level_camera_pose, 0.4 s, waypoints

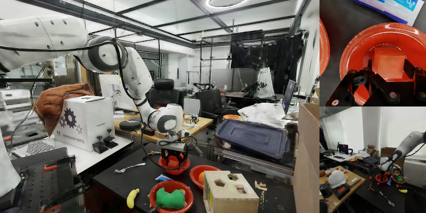R 67 506 761, -2 100 -1, -93 -1 36, 66. Camera 536, 0 22 98, 100 2 0
R517626440498600499407499536066

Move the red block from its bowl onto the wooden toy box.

R516626440500600500407500536062
